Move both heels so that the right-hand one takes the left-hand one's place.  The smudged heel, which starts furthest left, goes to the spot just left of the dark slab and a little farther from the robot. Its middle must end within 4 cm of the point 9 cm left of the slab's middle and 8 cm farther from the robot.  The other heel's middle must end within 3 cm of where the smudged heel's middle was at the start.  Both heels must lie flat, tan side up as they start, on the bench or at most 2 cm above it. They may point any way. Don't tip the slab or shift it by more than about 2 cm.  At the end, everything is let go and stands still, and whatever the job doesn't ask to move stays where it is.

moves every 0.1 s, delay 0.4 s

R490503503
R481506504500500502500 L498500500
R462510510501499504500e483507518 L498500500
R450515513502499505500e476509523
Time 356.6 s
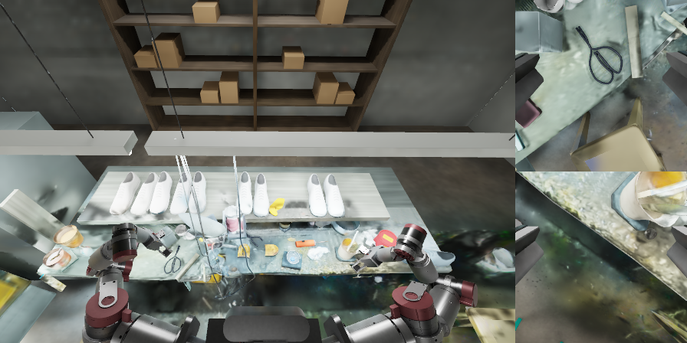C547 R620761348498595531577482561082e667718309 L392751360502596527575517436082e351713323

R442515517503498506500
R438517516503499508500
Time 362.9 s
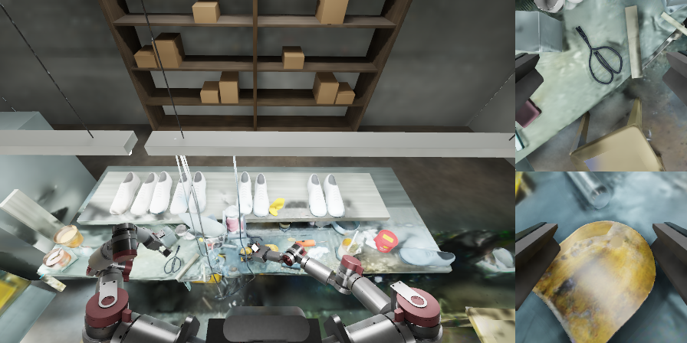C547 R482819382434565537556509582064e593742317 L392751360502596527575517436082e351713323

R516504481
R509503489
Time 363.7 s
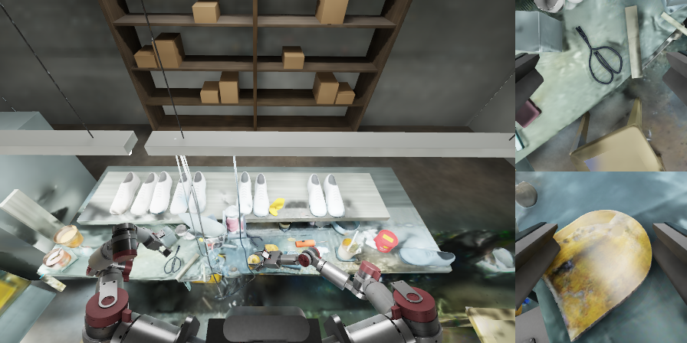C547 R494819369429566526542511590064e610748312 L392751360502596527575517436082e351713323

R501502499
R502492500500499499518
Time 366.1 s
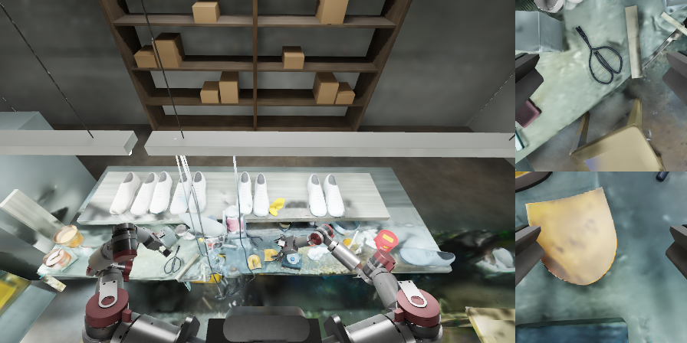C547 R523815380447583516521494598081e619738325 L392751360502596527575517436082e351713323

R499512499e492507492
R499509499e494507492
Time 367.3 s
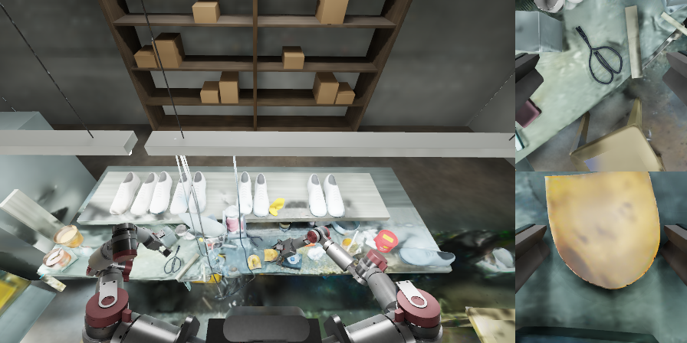C547 R522823376448585507513499599072e612739324 L392751360502596527575517436082e351713323

R500490500
R500480500
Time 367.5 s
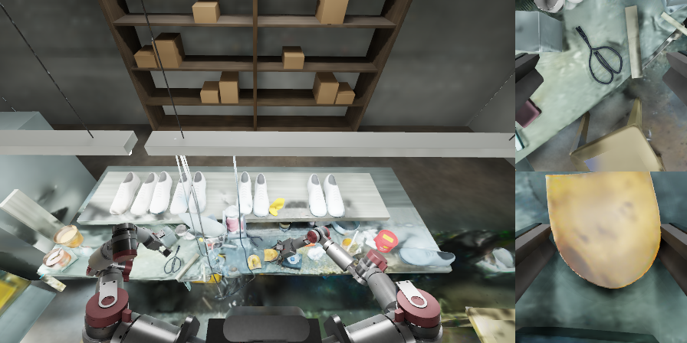C547 R522823376448585507513499599069e612739324 L392751360502596527575517436082e351713323

R490475504501502500490
R480475507501504500490
R460484510501509501490
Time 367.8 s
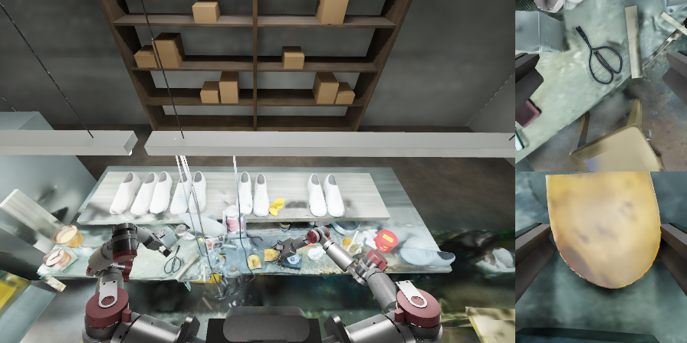C547 R522822375448585507513500599069e613739324 L392751360502596527575517436082e351713323

R444492513501514501490
R435497512501514500490e437492495
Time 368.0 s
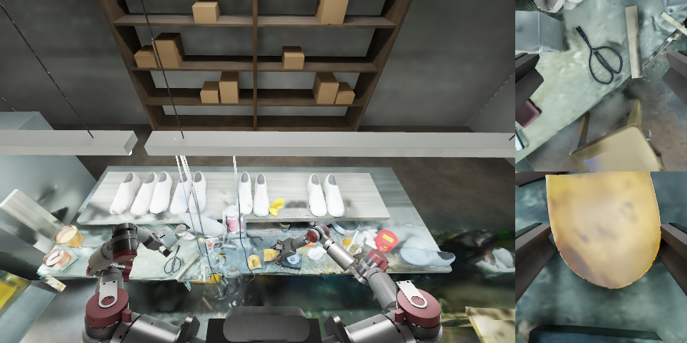C547 R521818375448585507514500599069e613738325 L392751360502596527575517436082e351713323

R433497512501514500490e429485491
R444505506500509501490
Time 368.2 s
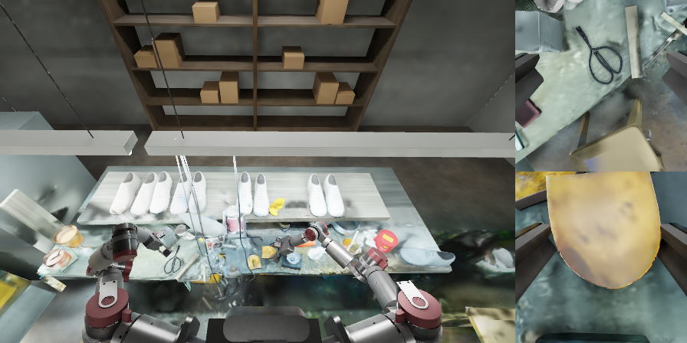C547 R517814377449585511520500598069e610737326 L392751360502596527575517436082e351713323

R457513503501504501490
R476518500
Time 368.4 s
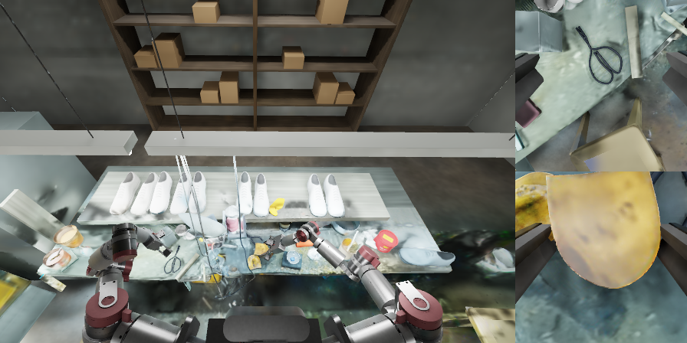C547 R506813381450585517531500595069e600735326 L392751360502596527575517436082e351713323

R489517498
R496513499
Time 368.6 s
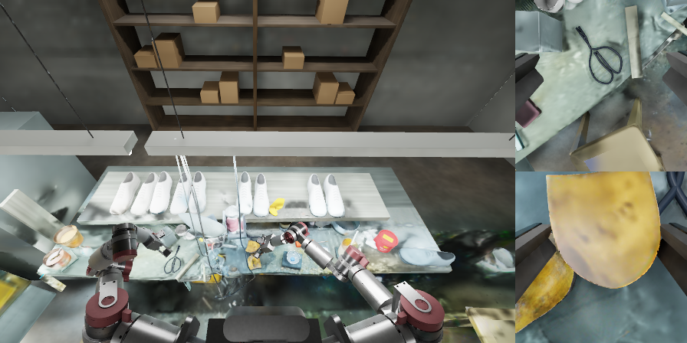C547 R493814384452585522540499592069e586732325 L392751360502596527575517436082e351713323

R498508500
R497502500
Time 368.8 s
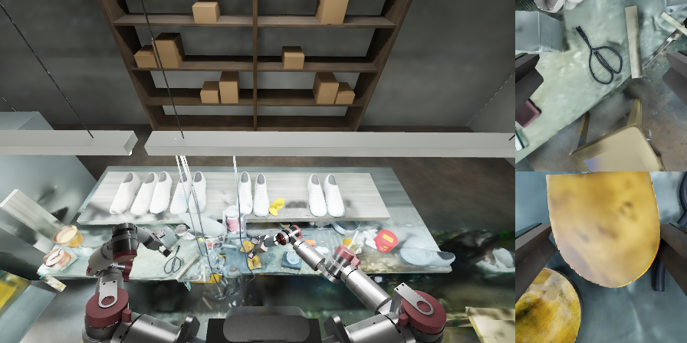C547 R487818385453585524543499590069e577729323 L392751360502596527575517436082e351713323

hold
hold
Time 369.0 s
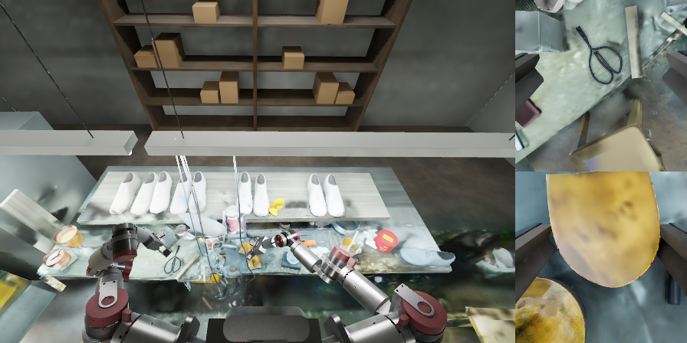C547 R486822385453585524543498590069e572727321 L392751360502596527575517436082e351713323

hold
hold
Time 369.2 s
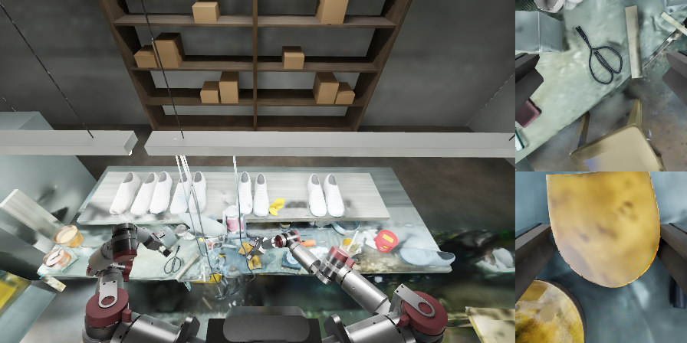C547 R486823385452585524543499590069e570726320 L392751360502596527575517436082e351713323

R500499500500500500514
R500500500500500500514
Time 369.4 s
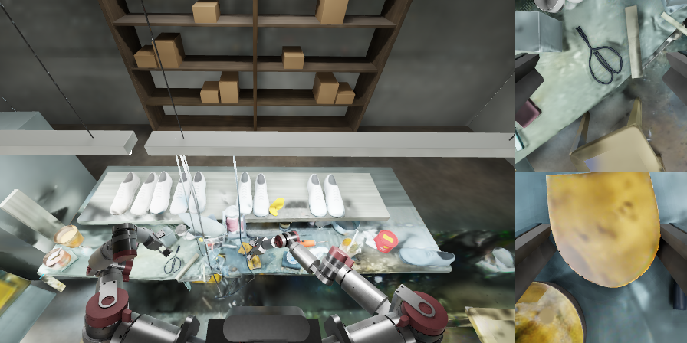C547 R486823385452585524543499590069e570726320 L392751360502596527575517436082e351713323

R500500500500500500512
hold
hold
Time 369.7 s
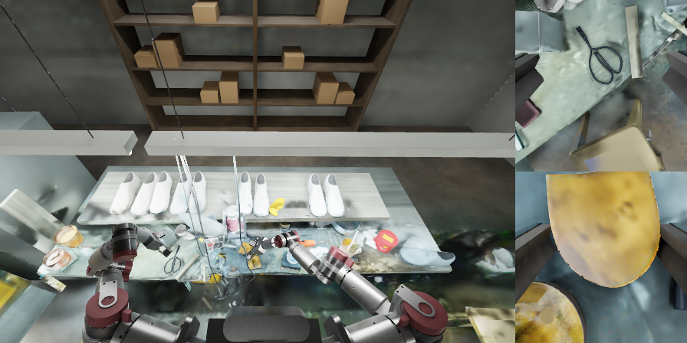C547 R485823385452585524543499590069e570726320 L392751360502596527575517436082e351713323

hold
hold
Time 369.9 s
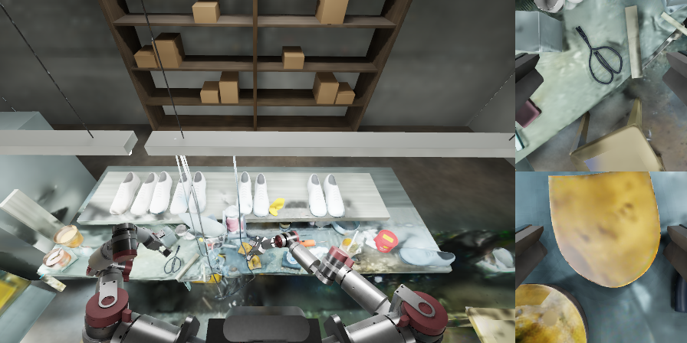C547 R485823385452585524543499590080e570726320 L392751360502596527575517436082e351713323

R501490500
R502481500
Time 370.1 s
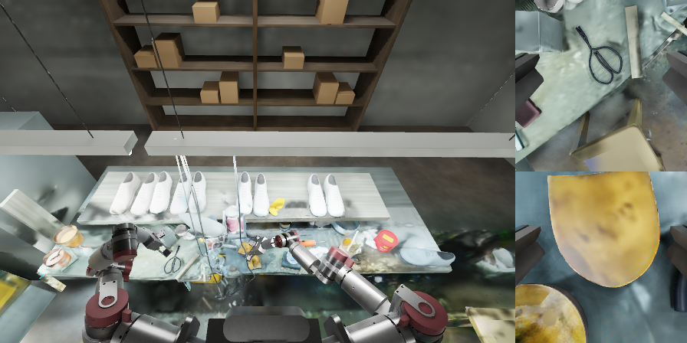C547 R485822385452584524543499590081e570726320 L392751360502596527575517436082e351713323

R510479500498508498500
R514478497495518496500
R516484494495521495500
